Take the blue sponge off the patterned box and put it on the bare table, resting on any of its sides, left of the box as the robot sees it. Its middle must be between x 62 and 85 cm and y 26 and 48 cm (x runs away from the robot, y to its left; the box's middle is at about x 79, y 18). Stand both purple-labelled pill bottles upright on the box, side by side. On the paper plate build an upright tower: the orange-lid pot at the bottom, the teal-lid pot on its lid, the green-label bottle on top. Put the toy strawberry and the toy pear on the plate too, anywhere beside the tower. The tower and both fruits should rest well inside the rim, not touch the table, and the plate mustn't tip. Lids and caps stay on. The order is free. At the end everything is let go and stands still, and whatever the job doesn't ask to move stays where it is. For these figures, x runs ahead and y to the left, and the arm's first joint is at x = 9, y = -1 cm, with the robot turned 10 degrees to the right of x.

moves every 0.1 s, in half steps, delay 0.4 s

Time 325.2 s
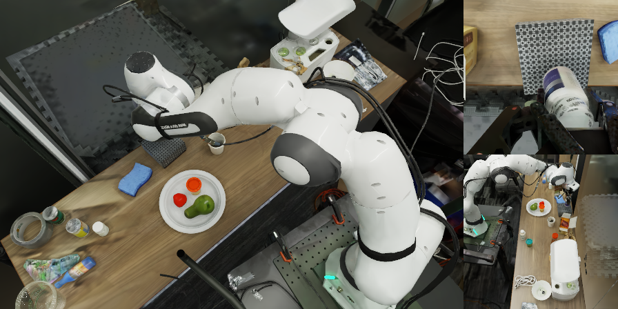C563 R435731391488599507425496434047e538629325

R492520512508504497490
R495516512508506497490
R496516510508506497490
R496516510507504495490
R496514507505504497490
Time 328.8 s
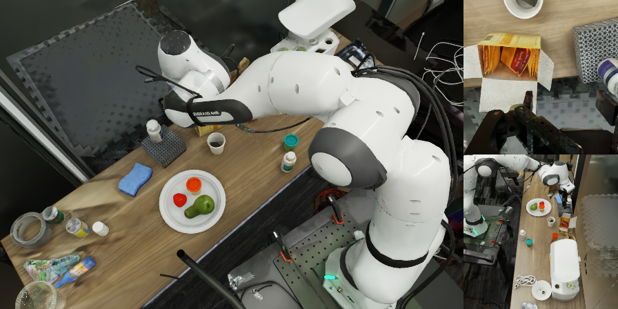C563 R464715403491598519414502449072e554612317

R605506519507522504500
R604508521507522504500
R602508519509522505500
R601510521509524505500
R599510520507524504500
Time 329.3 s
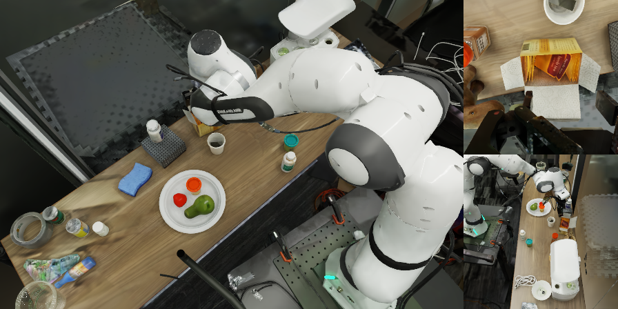C563 R481717410492596525408503461072e561608315

R599512520507522504500
R598512521507522504500
R597514523509522505500
R594514523507522504500
R594516523506520505500
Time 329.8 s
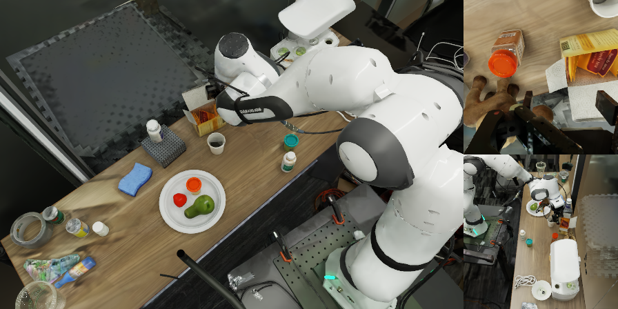C563 R498720418495595531403503474072e565606314

R593516524506520505500
R591518526506520505500
R591520526507520504500
R589524529507518504500
R587528530507518504500
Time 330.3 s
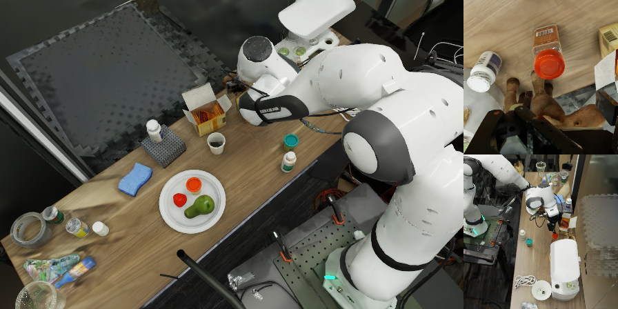C563 R515724425497593537401502487072e568606316

R560524520505512504500
R554526520503510503500
R547526519503510503500
R547526522503510503500
R537520516502508501500
